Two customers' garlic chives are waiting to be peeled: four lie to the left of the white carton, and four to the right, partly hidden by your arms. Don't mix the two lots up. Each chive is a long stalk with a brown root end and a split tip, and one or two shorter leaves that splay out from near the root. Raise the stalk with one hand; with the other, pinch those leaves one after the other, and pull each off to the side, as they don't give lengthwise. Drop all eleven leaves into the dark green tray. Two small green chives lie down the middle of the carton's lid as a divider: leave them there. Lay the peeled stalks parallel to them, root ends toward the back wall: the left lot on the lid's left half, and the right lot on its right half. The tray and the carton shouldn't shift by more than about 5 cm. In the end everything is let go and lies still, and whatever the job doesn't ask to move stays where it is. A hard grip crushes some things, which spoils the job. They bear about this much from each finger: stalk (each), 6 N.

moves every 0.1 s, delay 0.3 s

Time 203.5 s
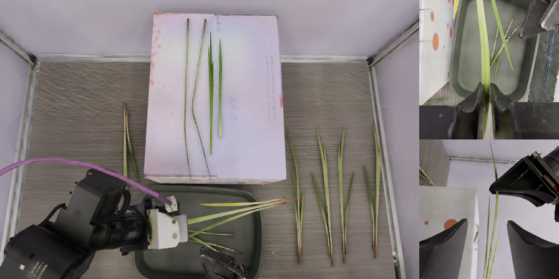C578 R497649216407501537496400494052 L481644230568573498509488401005

R491487510501497502500 L502492489497504496500
R492484507502497504500 L502492490498504497500
R493483505503498505500 L502494493499502497500
R494482503503498505500 L501497496
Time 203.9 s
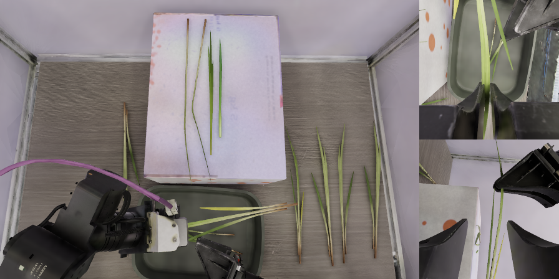C578 R495651221407505536493400496052 L482643228569572495506487401005

R496481502503499505500 L500500498
R497481501502499504500
R498482501502499504500
R498483501502499504500
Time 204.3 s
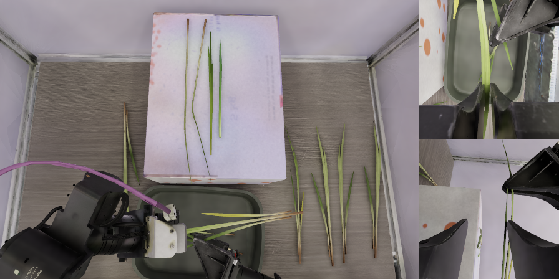C578 R494651221406504535494400496052 L482641227570571493505486401005

R498483502502500503500
R498484502502500503500
R498487501
R499495500
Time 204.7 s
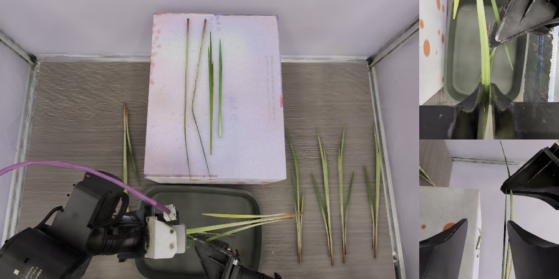C578 R494649222406502535496400495052 L482641227571571493504486401005

hold
hold
hold
hold
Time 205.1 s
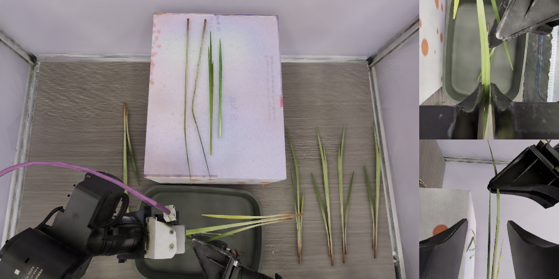C578 R494646222406500535498400494052 L482642226571571493504486401005

hold
R499500497500500500460
R497498494500500500460
R497498494500500500465
R498498495500500500492
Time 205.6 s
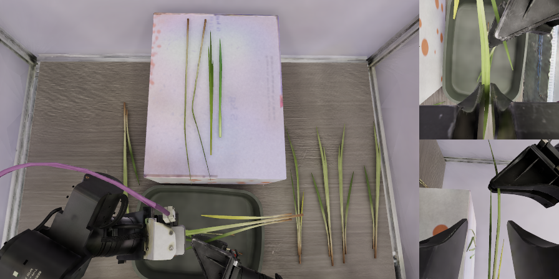C578 R493646222406500535498400494027 L482641226571570493504486401005

R500499498
hold
R501503494500498498500
R501505489501495497500
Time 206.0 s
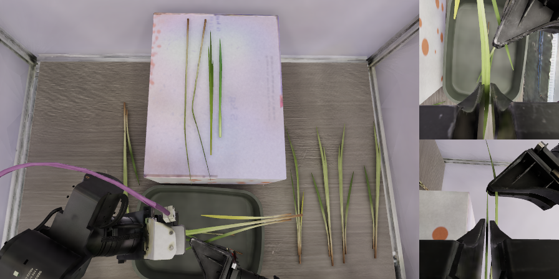C578 R493646221406499534498400494005 L482642226570571493504486401005

R503520476496497496507
R504534464491499496500
R496551470480504495500
R488565486469508492500
R485570508461516489500
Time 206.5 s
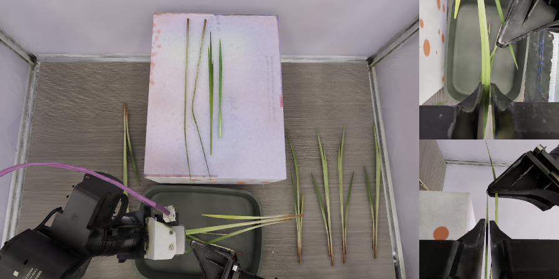C578 R492647213405500530499400497005 L482641227571570494504487401005

R483571515458518489500
R481559512457518492500
R481554510457518494500
R481557508457517494500
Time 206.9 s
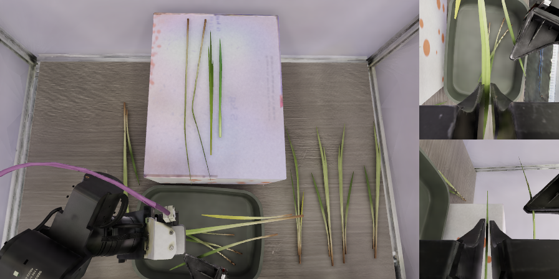C578 R486666211409521536490405530005 L482641227571570494504487401005

R482561505456516493500
R485559503459515493500
R487554503462513493500
R492544501470511494500
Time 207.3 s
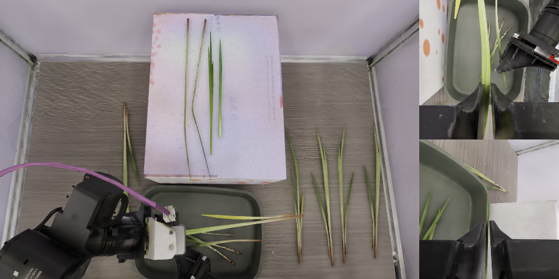C578 R479677214415537537493422562005 L482641227571570494504487401005

R494536499475508495500
R499526496484504496500
R501518496489502497500
R503512497494501498500
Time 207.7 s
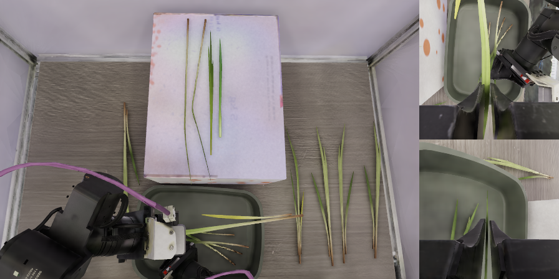C578 R474689215422553533499446584005 L482642227571571494505487401005

R503509498496500498500
R502509499497500498500
R502508499498499498500
R502508500
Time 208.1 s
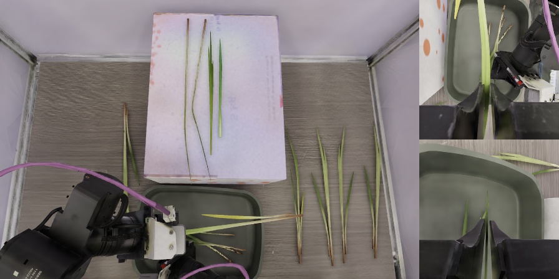C578 R474691214422555531500451587005 L482642227571571494505487401005

R502506500
R501503500
hold
hold
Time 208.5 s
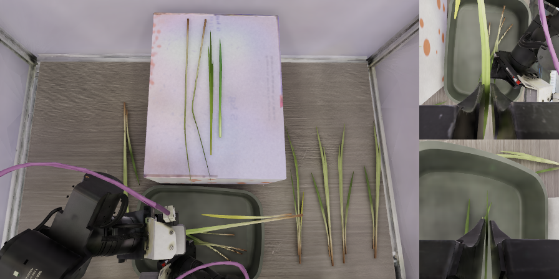C578 R475693214423556530499452588005 L482642227571571494505487401005

hold
R500500500501500499540
R500500500501500499540
R500500500501500499538
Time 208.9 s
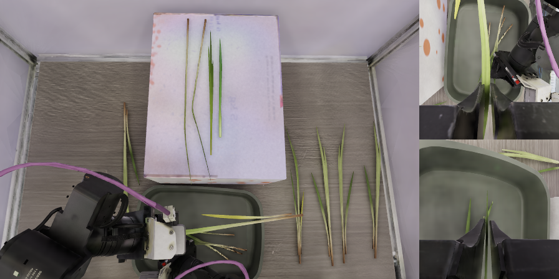C578 R475693214423557530499452588009 L482642227571571494505487401005

R500500501501500500509
R500499501501500500506
hold
hold
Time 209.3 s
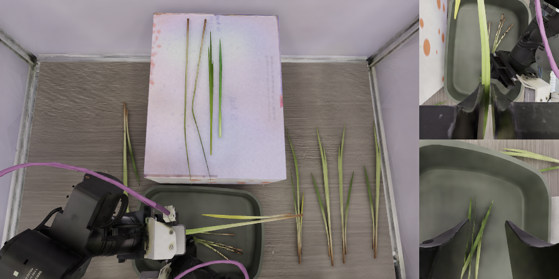C578 R475693214424557530499453588051 L482642227571571494505487401005

hold
R508488496499500501500
R517478491498499501500
R534458481497498501500 L500500505506500501500
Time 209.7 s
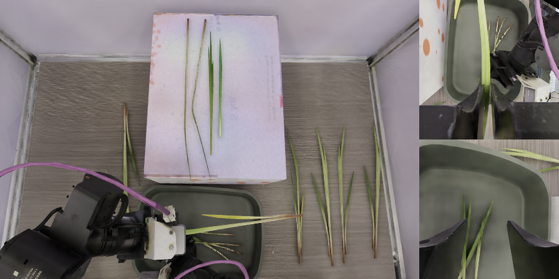C578 R475693214424557530498452588052 L482642227570571494505486401005

R548439473496496502500 L500500510512500501500
R560431470494495501500 L500500517523500501500
R567438470492495498500 L501499521533501501500
R570448479490495493500 L503496522541502500500
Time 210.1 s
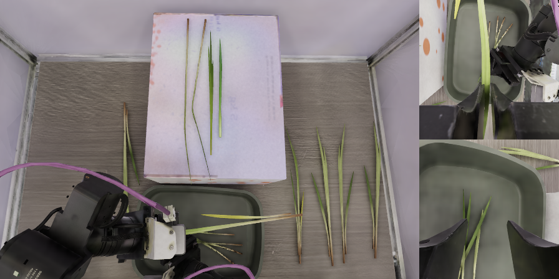C578 R480682212422555529499452588052 L481642227570572495505488401005

R567449486490495492500 L504492525547503500500
R567447492490494492500 L505490526550502500500
R566447492490493492500 L506489527551501500500
R560446496489490492500 L507486527552501500500
